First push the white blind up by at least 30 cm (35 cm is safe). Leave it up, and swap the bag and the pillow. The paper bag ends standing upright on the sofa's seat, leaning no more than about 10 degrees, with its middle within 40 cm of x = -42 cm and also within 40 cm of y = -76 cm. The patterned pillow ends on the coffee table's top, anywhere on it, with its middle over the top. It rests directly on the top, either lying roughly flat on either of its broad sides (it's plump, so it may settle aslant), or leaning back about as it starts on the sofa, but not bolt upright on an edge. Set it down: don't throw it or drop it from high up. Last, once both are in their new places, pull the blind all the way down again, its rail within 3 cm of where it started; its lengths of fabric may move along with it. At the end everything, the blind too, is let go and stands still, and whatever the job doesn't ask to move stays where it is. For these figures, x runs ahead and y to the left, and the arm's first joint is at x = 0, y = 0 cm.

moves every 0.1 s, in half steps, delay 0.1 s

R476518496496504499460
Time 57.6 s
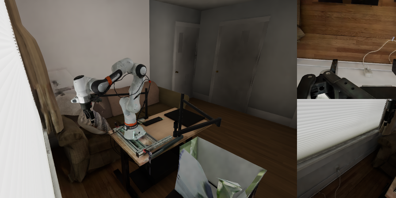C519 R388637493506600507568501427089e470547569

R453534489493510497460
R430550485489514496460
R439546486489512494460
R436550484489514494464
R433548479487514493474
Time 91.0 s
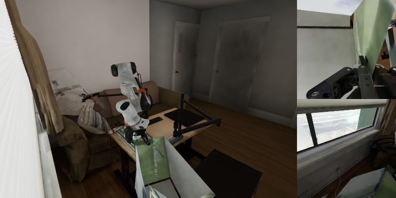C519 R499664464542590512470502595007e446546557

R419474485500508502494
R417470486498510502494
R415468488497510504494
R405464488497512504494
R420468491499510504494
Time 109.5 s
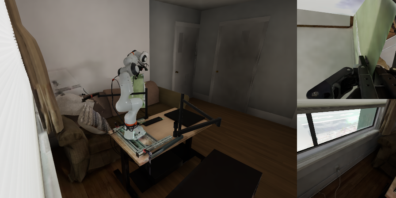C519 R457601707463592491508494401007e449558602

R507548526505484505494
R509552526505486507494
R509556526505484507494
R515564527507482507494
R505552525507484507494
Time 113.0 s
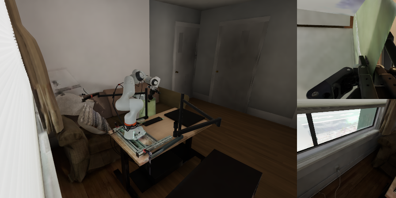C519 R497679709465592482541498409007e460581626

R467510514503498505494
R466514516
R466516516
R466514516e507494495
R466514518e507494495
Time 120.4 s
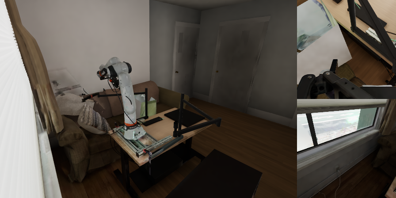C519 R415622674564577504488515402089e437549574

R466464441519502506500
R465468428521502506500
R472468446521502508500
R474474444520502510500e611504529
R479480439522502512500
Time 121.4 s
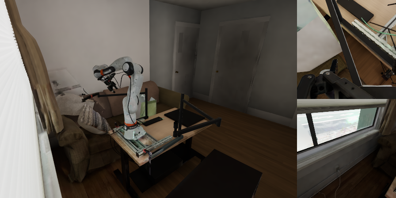C519 R406624647559580511491520403089e465549579

R492490454519502516500
R494498456519502518500
R494506456518500522500
R489516449518500524500
R488510465518500524500
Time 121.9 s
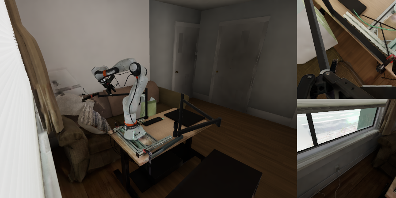C519 R404629633552584515493522403089e477552581

R485524473516500525500
R482536478515500529500
R478548477512498531500
R482532488513500527500
R478536496513500527500
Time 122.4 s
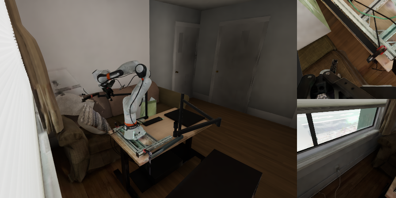C519 R401639622542589517495520402089e487556584

R473542503511500529500
R467556504509500530500
R473542511510502524500
R470546519508504524500
R463550525507504526500
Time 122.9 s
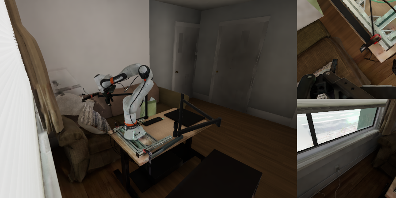C519 R398652616529594517498518402089e493560586

R456560528507502528500
R466544530508504524500
R460544539508504524500
R451544552510502524500
R443552563511502527500
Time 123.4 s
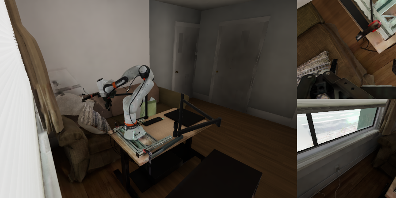C519 R392667615515598515500515401089e493561588

R454538559513504519500
R452538568519504518500
R446538579525504517500
R440548590531504520500
R454536583528504513500
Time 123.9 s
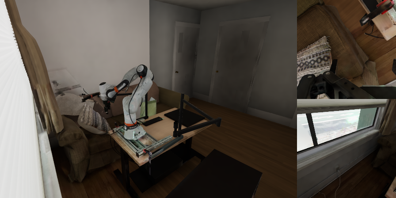C519 R384678619501598519500519402089e488559590

R459544578533508510500
R460550574537510507500
R458564573543512508500
R469548569538510503500
R467546555543514498500
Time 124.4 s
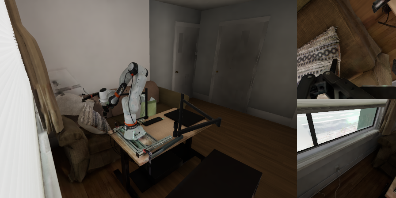C519 R379691622495595531496531405089e467553586

R461542545545516496500
R453540542547516497500
R454524550545512496500
R453518552544510496500
R451512544539508499500
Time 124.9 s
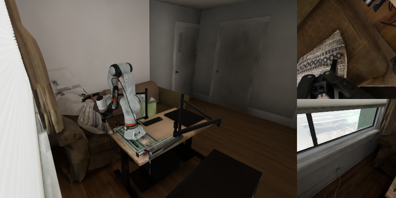C519 R378700619500590544490543411089e437548569

R449510535534506502500
R450508529530504504500
R450504525526504503500
R451502523522502504500
R451502521520502504500
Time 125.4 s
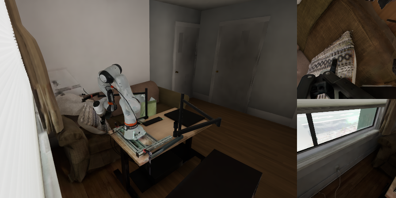C519 R376704620504583555487555418089e419554552

R452502519519502506500
R452502517519502506500
R454500518517502505500
R458496518513500505500
R459494521511500504500
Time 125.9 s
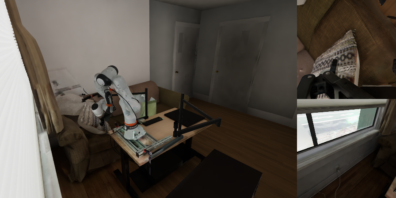C519 R374706619504580560485560421089e414557546

R461490521509500504500
R461490521509500504500
R462490519507498503500
R468492518507498503500
R481496515506500501500
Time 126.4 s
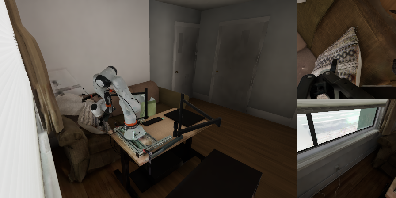C519 R370706620503579562485562423089e412558544

R494498511
R500500508
R504498503
hold
hold
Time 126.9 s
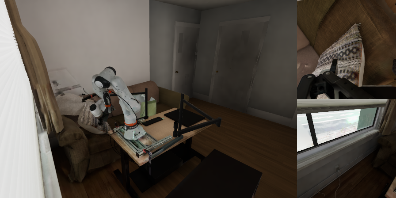C519 R369706622503577564484564424089e411560543

hold
R501498496
R501498496
R501498496
R501498496
R501500496
hold
R502500498
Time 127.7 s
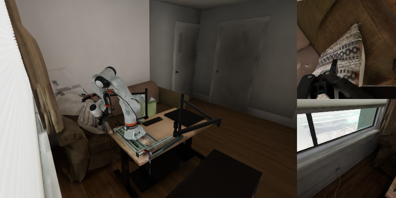C519 R368705622503577564484563424089e411559544

R504500499
R504502499
R504502499
R504502499
hold
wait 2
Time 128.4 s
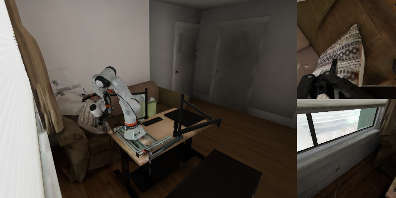C519 R369705621503577564484563424089e410560543

hold
R476516510507494505500
R454534520512490510500
R433548530519488516500
R425566541523490517500
R422580546526492515500
R426588545524494515500
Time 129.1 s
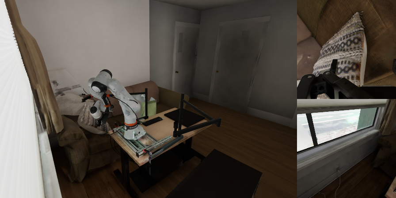C519 R361709624494572569482567428089e403568537

R433596550520496514500e398664448
R443598554515498515500e410646481
R450596558512498514500
R461598564510502514500
R471598568510504514500
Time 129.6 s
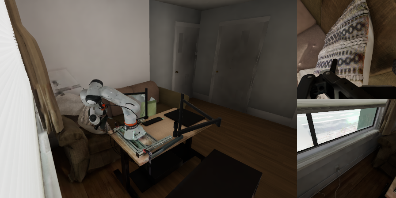C519 R350722631485563576475572436089e388589531

R479598567508504514500
R490604565508506514500
R498610563506508513500
R505612560506508511500
R512614557506510509500
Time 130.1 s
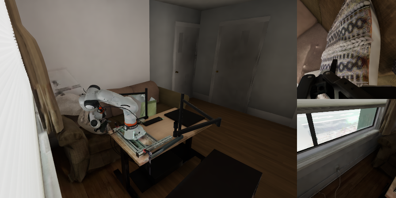C519 R345734642483557580464572441089e379602539

R518618556506512509500e467616545
R522618555506514509500e473614546
R528618556505518507500
R530614557503520505500
R531604551504518503500
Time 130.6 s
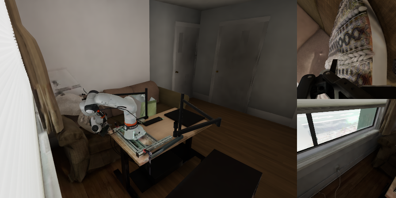C519 R346749652486551585453571448089e375616547

R529592540502512498500
R528582534501510496500
R527572528499508494500
R528564526500506492500
R528560522500506492500
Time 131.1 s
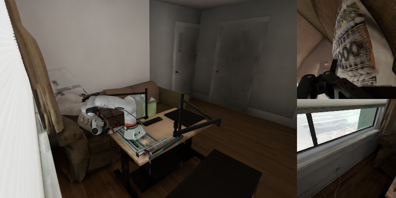C519 R347758660492549587445570455089e373626554

R529558518500504492500
R530558514498504491500
R530556512498504491500e502536533
R531556510498504491500e502534535
R531554508497504493500
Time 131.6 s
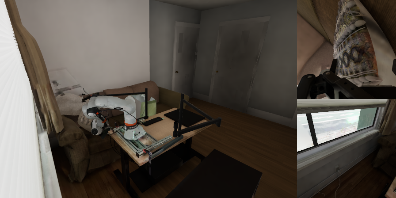C519 R347761663495549587444571457089e373628558

R530550504497502493500
R529544499498500491500
R529542495498500491500
R528542493498500491500
R530542493498500491500
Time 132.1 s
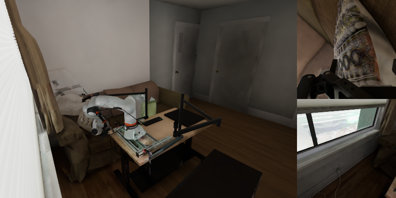C519 R348762664496549587443571458089e373629561

R525538495497500493500
R516528499
R508514501
R500504502
R496498499
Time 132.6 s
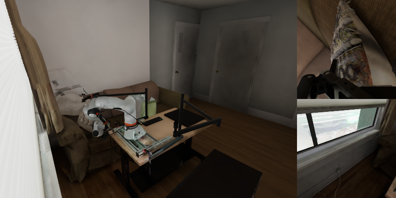C519 R352767664498549587446572457089e373633561

R496496499
R500496498
R502496498
R502496498
R502496498
R502496498
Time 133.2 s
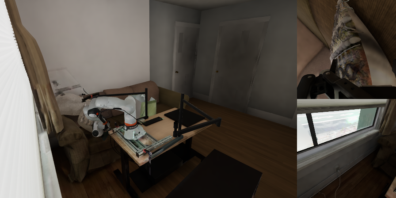C519 R351767664497549587446572457089e373633561

R502494498
R502494500
R502494500
R504494499
R504496499
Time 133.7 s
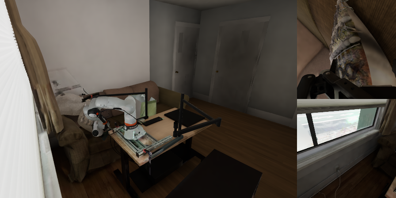C519 R351767664497550587445572457089e373633562

R504498499
hold
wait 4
R508506512
R516512523
R519518538
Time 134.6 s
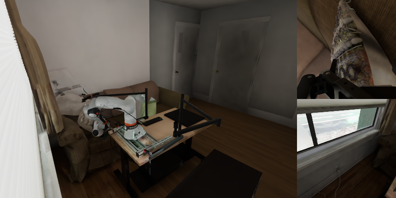C519 R352767664498550587446572457089e373633562

R519526548
R513526541
R501532539e508530544
R489534535501496504500e508530546
R486536532501496506500
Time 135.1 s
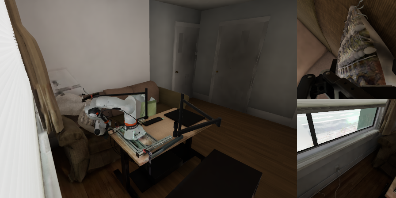C519 R356768670500550586447573457089e374634566

R487532526503498507500
R487530524503498505500
R486530520503496505500
R486530520503496505500e509522538
R488530522504496503500e510522543
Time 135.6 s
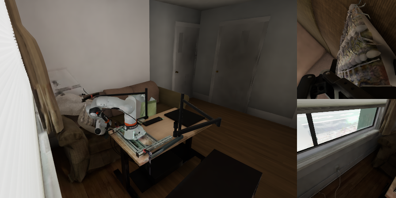C519 R356770674500551586446572457089e375635571

R489530526503498505500
R490524522
R489520516504496503500
R488518510506496501500
R489518506506496501500
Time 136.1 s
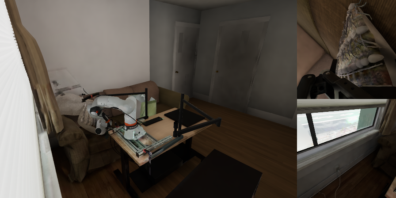C519 R356771676499552586446572456089e375636575

R489518504506496501500e505516515
R491518506504496501500e505516515
R493518505
R497512507
R497506506
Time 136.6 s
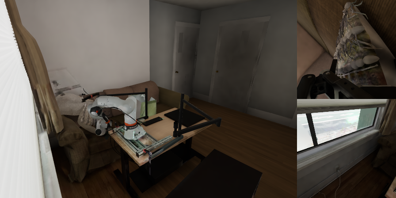C519 R355773677498550586446572457089e376637576

hold
hold
hold
hold
hold
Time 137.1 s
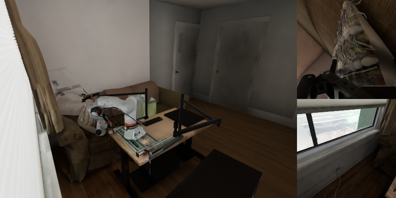C519 R354774677497550587446572456089e376638577

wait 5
R502498498500500500460
R502498498500500500460
R502498498500502500460
R500498498500502500460
R496504497500500502460
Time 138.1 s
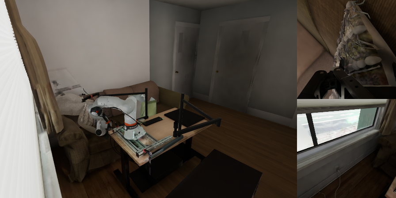C519 R355773677498549587447573457064e376638577

R496506497498500502460
R496508497498500502460
R496508497498500502460
R496508497498500502460
R494508497
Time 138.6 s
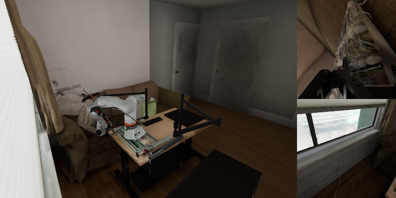C519 R355772677498548588447573458059e376636577

R494508497
R494508497
R494508497
R494502497
R494498497
R494492497
R494486497
R495476495e499466506
R495464493e497456504
R495446483
R493428472
R490414457
R486402444501498504490
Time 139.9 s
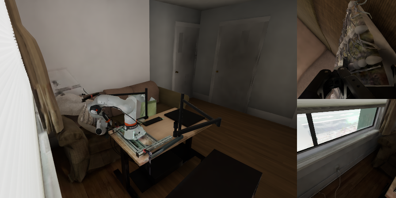C519 R356769676498549587448574457057e375632576

R479402431508492501460
R473406419516486499460
R472420423518484499460
R463420414521480496460
R459416405522476492460
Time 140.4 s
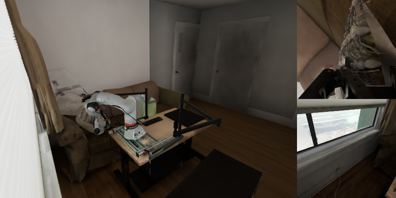C519 R354757665494545589450576458051e374621565

R451402403520476492460
R446392400516476489460e518420394
R451380405510480488460e526402407
R450374409507482485460
R448370400499486485460
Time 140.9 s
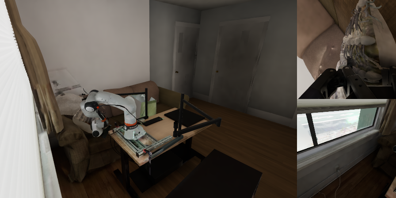C519 R350745650486537592459582461046e375612550

R451398417498488489460
R453396414494488489460
R468396410489490492490
R482390401485494491490
R502384393478502498490
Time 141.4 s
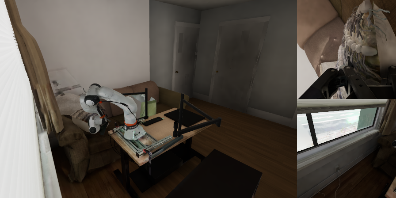C519 R346729639485539591466585459043e381595543

R525384389473510503490
R548388395468520510490
R559390403462530517490
R558396417463540524490
R554402431462546527490
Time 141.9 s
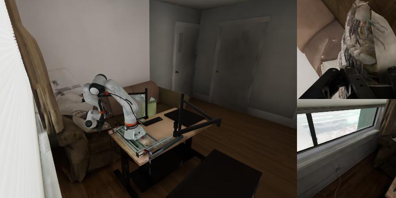C519 R349709621490550586459577451040e398571544

R543412433466548530490
R533418433470550529490
R522422425476552528490
R512426417479554525490
R499428406481554523490
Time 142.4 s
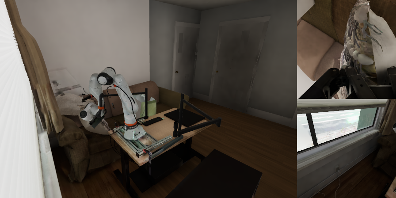C519 R353698611504563578436561454039e412558550

R492428401482554521490
R481424397480552519490
R471422395479552516490
R468418390473548511490
R465416385470542509490
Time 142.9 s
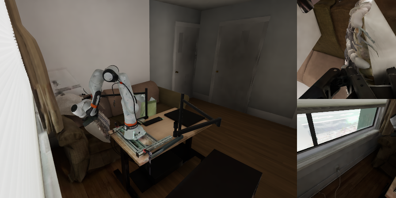C519 R353688594520572566418550471037e421553551

R464414381466536506490
R463408383464532505490
R467404384463530503490
R469402386463528503490
R471400385463526503490
